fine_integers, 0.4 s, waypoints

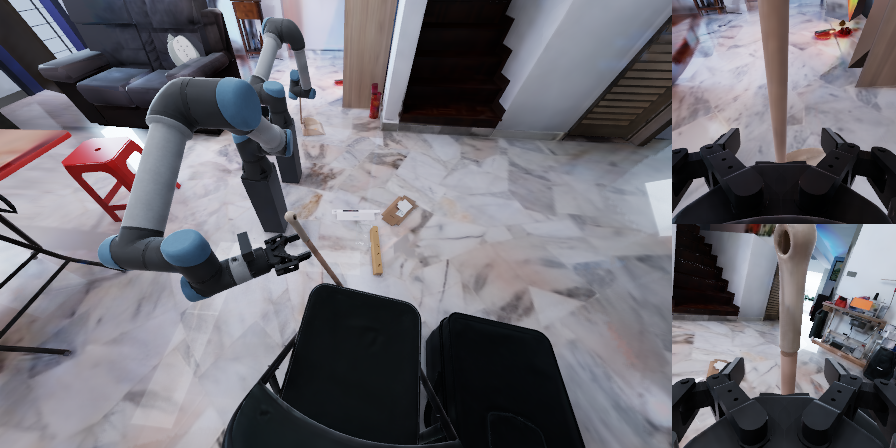R 354 -790 636, 84 54 -6, 53 -80 28, 85. L -24 986 423, -11 82 -56, 99 7 -9, 85. Camera 476 -1114 1162, -5 61 -79, 100 8 0
35366,-78997,63604,-19672,-8962,-20081,8486,-2389,98582,42300,-15877,-16233,-7445,8494

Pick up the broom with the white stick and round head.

28415,-81049,71589,-19732,-9064,-20069,8493,-1862,93795,50165,-17503,-18213,-5429,8500
